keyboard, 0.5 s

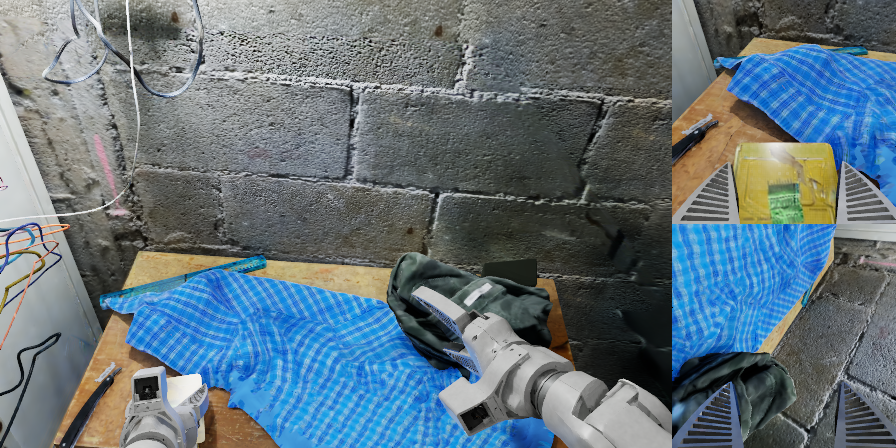R 163 699 550, -36 49 79, -49 -82 29, 98. L -257 887 534, -14 64 75, 98 -1 19, 98. Camera 917, 1 68 74, 100 -2 0

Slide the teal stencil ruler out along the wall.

L> f1 s2 z16
